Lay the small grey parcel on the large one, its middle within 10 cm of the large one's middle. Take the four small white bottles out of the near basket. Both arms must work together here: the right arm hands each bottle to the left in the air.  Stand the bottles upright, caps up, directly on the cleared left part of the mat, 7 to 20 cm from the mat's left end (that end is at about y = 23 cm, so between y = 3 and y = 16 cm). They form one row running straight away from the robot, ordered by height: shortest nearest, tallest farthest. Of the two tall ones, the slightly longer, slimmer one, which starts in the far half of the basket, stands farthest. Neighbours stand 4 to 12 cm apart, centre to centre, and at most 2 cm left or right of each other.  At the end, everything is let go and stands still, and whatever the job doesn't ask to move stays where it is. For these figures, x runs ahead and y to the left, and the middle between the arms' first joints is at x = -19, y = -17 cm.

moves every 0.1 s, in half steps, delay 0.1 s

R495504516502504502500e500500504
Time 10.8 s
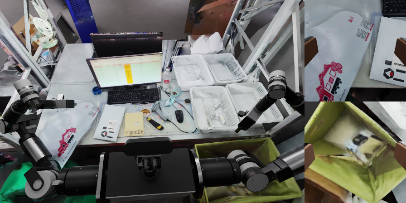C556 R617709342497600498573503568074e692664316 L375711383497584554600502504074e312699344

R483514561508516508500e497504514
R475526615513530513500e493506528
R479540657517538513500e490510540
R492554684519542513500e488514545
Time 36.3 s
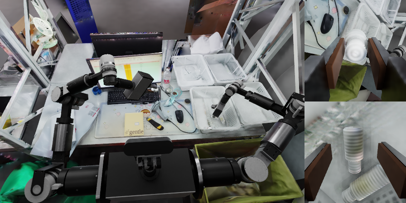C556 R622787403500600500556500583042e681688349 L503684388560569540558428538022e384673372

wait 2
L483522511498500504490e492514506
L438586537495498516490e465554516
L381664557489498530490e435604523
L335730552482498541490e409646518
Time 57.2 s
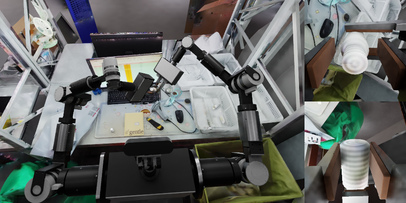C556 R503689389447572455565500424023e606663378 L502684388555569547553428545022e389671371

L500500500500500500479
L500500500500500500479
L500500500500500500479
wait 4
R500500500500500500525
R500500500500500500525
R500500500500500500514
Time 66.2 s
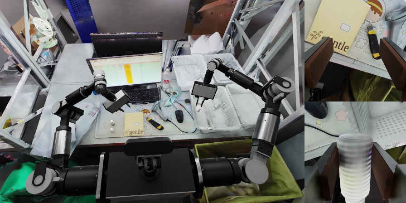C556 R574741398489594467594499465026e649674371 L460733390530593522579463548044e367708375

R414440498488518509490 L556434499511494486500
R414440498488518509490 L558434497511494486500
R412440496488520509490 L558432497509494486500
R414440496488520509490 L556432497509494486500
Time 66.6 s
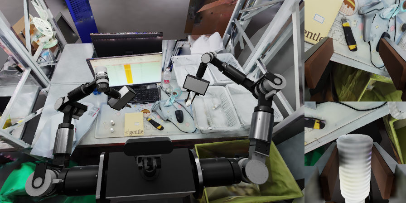C556 R555728397476589460587501451026e638672375 L473719390539587530572451549044e375699376

R414440496488518509490 L556432497509496486500
R414440496488518509490 L556434497509496486500
R414440496488518509490 L556434497509494486500
R414440496488518509490 L556432497509494486500
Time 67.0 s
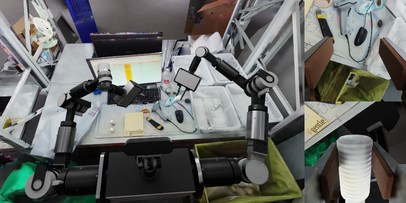C556 R536714396464582456579502438026e627670378 L486704389546580537564440548044e383690376

R414440496488518509490 L556432497509496486500
R414440496488518509490 L556434497509496486500
R414440496488518509490 L556434497509494486500
R414440496488518509490 L556432495509494486500
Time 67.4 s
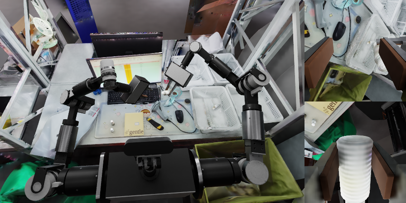C556 R517701396451575455568501427026e617668379 L498689389553572544556431546044e390681374

R452466498492510506490 L530462497504496494500e513464489
R492494498 L506494498e496482496
hold
hold
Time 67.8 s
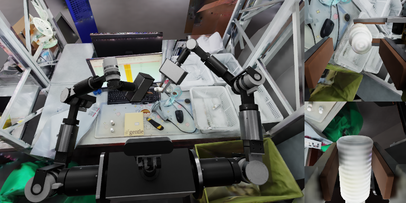C556 R511696395447572454565500424026e612667379 L502684388554570547553428545044e393676372

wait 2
R490490494
R481482485
R477480483
R479480485
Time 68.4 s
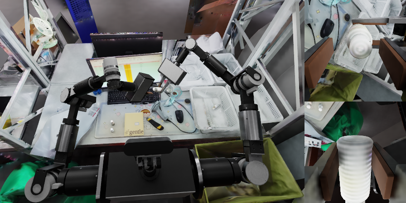C556 R507694393447572454565500424026e610666379 L502684388554570547553428545044e393676372

R479480485
R479478483
R488488489
R496498498
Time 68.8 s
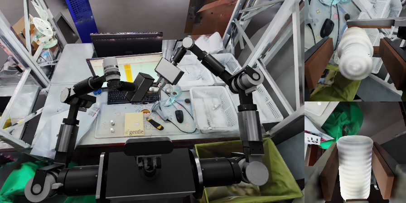C556 R504690390447572454565500424026e607664378 L502684388554570547553428546044e393676372

hold
hold
hold
L500500500500500500460
L500500500500500500460
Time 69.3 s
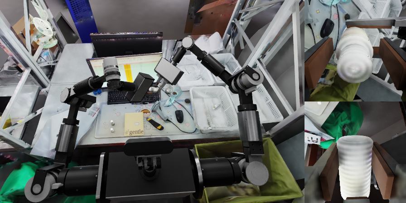C556 R504690390447572454565500424026e607663378 L502684388554570547553429546026e393676372

L500498500500500498475
L500498500500500498475
L500500502500500500475
hold
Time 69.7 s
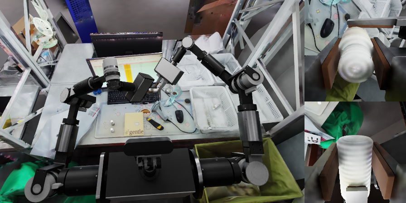C556 R503690390447571454565500424026e607663378 L502684388554570546553428546026e393676373

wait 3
R500500500502500500520
R500500500502500500520
R500500500500500500510
hold
hold
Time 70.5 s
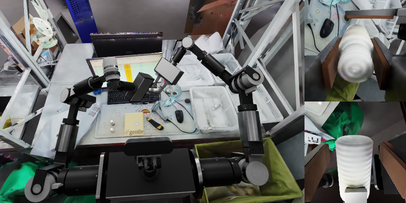C556 R503690390447572455565500424046e606662377 L502684388554570547553428545026e393676373

hold
R521472517
R542442536
R523462523
R502492504
hold
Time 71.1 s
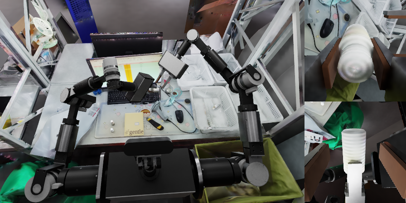C556 R509683395447572455565500424046e606660376 L502684388555570547553428545026e393676373

hold
R508512510502502498500e506502502
R530544537506506492500e524510505
R565584569515512487500e548522508
R600622595519516481500e574532509
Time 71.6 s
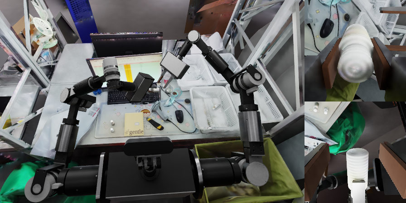C556 R516693403449578463561502421046e612663377 L502684388555570547553428545026e393676373

R637654610521516475500e588540506
R671678612526514467500e600548501
R704690600524512461500e608552493
R729694581522510459500e613554485
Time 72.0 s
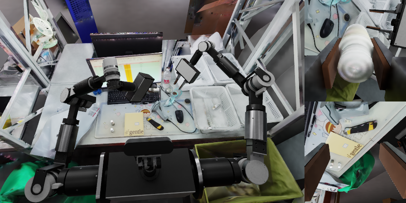C556 R553731427468593484553503415046e632673377 L502684388555570547553428545026e393676373

R744690555520504457500e613556475
R745674527514498457500e604554469
R732654503510494458500e592548464
R707630486506492464500e580540462
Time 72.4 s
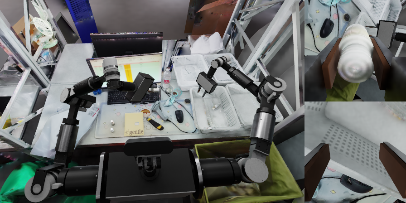C556 R606770435501600497554497416046e654683371 L502684388555570547553428545026e393676373

R669600476501492470500e566532465
R625570474501492478500e547524472
R571540481501494488500e529512481
R524514493e508504494
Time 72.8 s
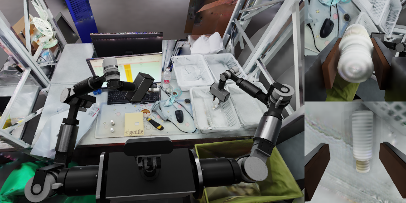C556 R634786431518598499557488419046e665689365 L502684388555570547553428545026e393676373

hold
hold
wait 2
L492510510500500502490e494506502
L464540536500500510490e476526509
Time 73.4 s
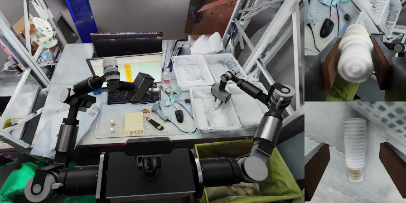C556 R635786431518598499558488419046e666689365 L502685389554570547553428546026e391679373

L431582567497500520490e457550514
L400624587491500528490e439572515
L374660590486504535490e425590513
L352690579480506539490e418602506
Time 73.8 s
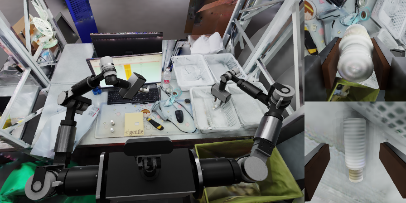C556 R635786431518598499558488419046e666689365 L480711406539582542568444548026e379692375

L337710559474510541490e412610496
L330716530470514541490e413610484
L334710498468514537490e417606474
L345692475467516530490e423594468
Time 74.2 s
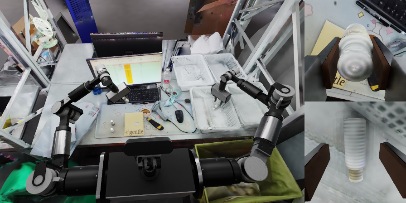C556 R635786431518598499558488419046e666689365 L444757414513597519585479548026e362714373

L368660462469516525490e437578467
L402616461475512519490e455556472
L445566473486506509490e475532483
L480524489e488512493
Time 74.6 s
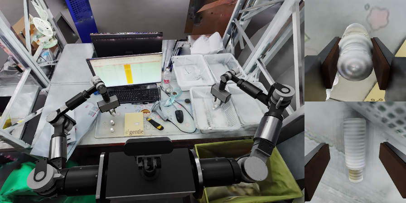C556 R635786431518598499558488419046e666689365 L422783406500600501591500542026e351727368

L496504498
hold
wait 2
R502512498 L500506500
R506524498 L500512500
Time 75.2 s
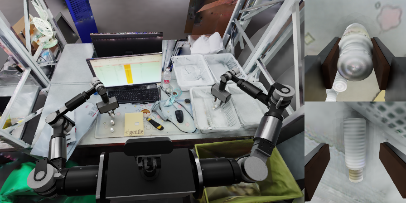C556 R635787431518598499558488419046e666690365 L421784406500600500591500542026e350729367

R508526498 L500514500
R506526498 L500512500
R506528498500498500500 L500512500
R506522498 L500512500
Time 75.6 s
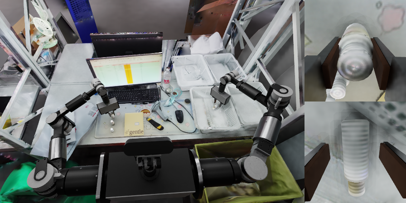C556 R636793431518598499558488420046e666692365 L422787406500600500591500542026e350730367

R504514498 L498510500
R502512500 L498508500
R502508500498500500460 L500504500500500500520
R500502500498500500460 L500502500500500500520
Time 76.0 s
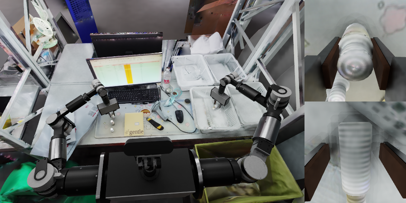C556 R637796431518598498558488420026e666694365 L421789406500600500591500542034e350731366

R500500500500500500475 L500500500500500500510
R500500500500500500475
R500500500500500500475
hold
R486454497 L500462500
R474410497500500502490 L500424500
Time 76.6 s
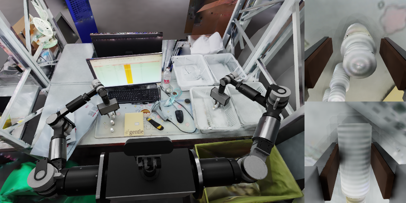C556 R636792430519598498558487420026e666692365 L421786406500600500591500542045e350729367

R448414492500504508490 L514416499502500496500
R425430481497506514490 L528418495504500494500
R419436476495504514490 L542426492504502490500
R419438476495506514490 L556432491507502484500
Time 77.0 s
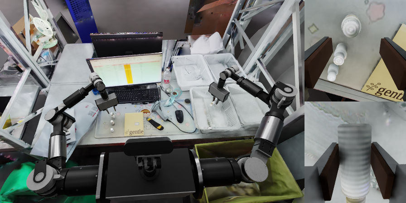C556 R621775426510599495557490418026e664685365 L427768405505600502591495541045e352721369

R417438476495506514490 L559436489507500484500
R417440476495506514490 L559436487507502486500
R415440476495506514490 L559434487507502484500
R417438474495504514490 L559434487507500484500
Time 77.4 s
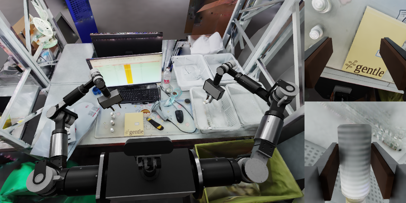C556 R603762420499600490553492416026e660681366 L440754402517598507590482540045e357716372

R417440474497504514490 L559436487507502486500
R417440474497506514490 L559436487507502484500
R417438474495506516490 L557436487507500484500
R417440474495506516490 L557436487507502486500
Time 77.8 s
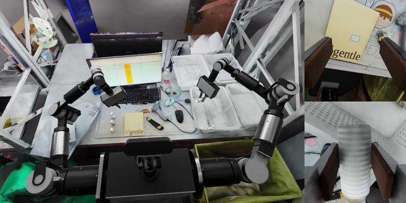C556 R584748414486598487550496414026e656677368 L453739399529595512587469538045e362711374

R417440474495506514490 L559434487507502486500
R417438474495506514490 L559434487505500484500
R417440474495504514490 L559436487505502484500
R417440474495504514490 L559436487507502484500
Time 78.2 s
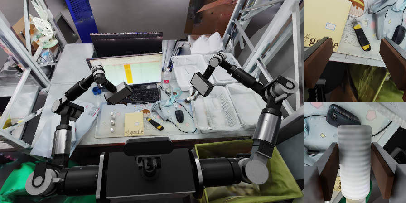C556 R565735408475596484547497412026e650673370 L466725396540590515584457535045e368705375

R415440474495506514490 L559434485507500484500
R417440474495506514490 L557434485507500486500
R417438474495506514490 L557436487507502486500
R417438474495506514490 L559436487507502484500
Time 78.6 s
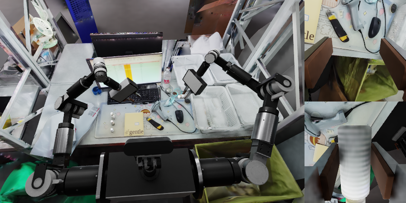C556 R547721402464591482543499409026e643669372 L479711393550584520578446531045e375698376

R417440474495504514490 L557434487507502484500
R417440474495504514490 L557434485507502486500
R417440472495506514490 L559436485505500486500
R417440472495506514490 L559436487505500484500
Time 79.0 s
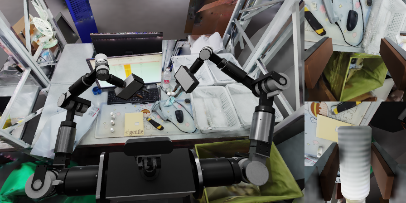C556 R528708396453586480539500408026e634666374 L492696390560577523571436528045e382691376

R417438474495506514490 L557434487507502484500
R417438474495506514490 L557434485507502486500
R455466484498502508490 L532464491504500492500
R492494496 L506494496
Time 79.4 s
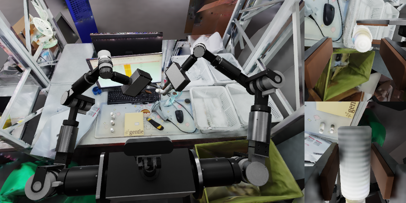C556 R513696391445581479535500406026e627662375 L503684388567569526565428524045e388686375

hold
hold
hold
R488490495
R476480491
